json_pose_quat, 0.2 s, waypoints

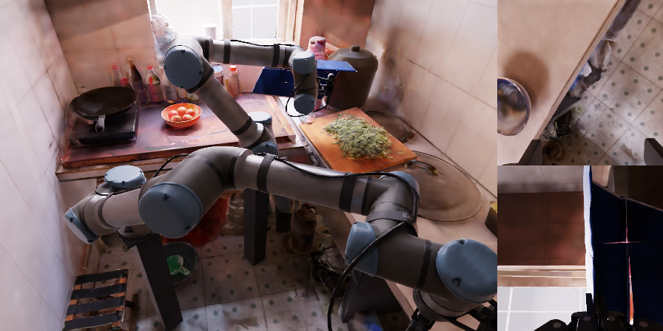R -45 -551 376, 55 -83 4, 2 -4 -100, 3. L -822 -11 206, 2 -35 -93, -9 93 -35, 88. Camera -824 473 846, 60 -51 -62, -65 -76 0
{"right": {"position": [-0.045, -0.551, 0.376], "rotation": [0.208, -0.200, 0.662, -0.692], "gripper": 0.003}, "left": {"position": [-0.822, -0.011, 0.206], "rotation": [0.005, -0.044, 0.983, -0.180], "gripper": 0.088}}

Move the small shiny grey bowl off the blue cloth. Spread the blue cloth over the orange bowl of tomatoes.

{"right": {"position": [0.023, -0.549, 0.372], "rotation": [0.299, -0.279, 0.628, -0.661], "gripper": 0.000}, "left": {"rotation": [0.005, -0.045, 0.983, -0.180], "gripper": 0.087}}
